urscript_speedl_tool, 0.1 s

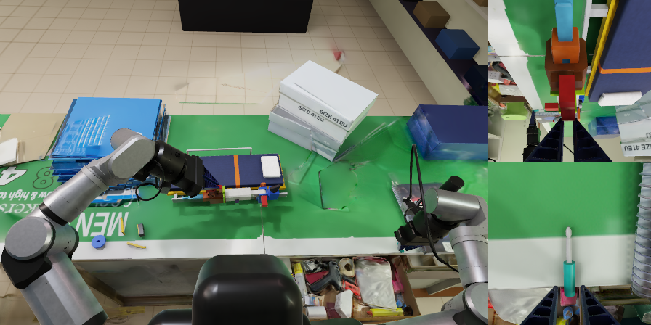R 565 900 323, 0 100 2, 100 0 1, 24. L -54 729 445, 62 78 9, -10 -3 99, 11. Camera 922, 3 81 59, 100 -4 0

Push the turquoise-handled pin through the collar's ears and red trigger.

speedl(in_tool([0.003, -0.001, 0.014, 0.00, 0.00, 0.00]), a=5) # right
rq_move(203) # right
speedl(in_tool([0.000, 0.000, 0.000, 0.00, 0.00, 0.00]), a=5) # left
rq_move(255) # left
